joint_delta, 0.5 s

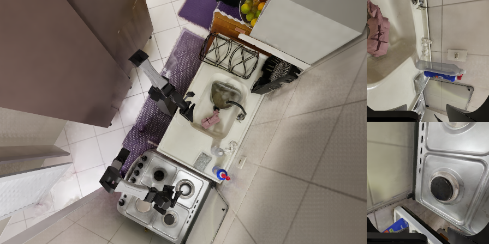R joints -3 103 69 -19 -6 81, 460 -272 171, 62 7 -78, -77 -11 -62, 73. L joints -17 55 26 8 -5 -91, 317 180 247, 91 -19 -37, 36 -9 93, 74. Camera 345 42 1466, -5 9 -99, 89 46 0

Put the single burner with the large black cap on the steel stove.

R500504497495499501501
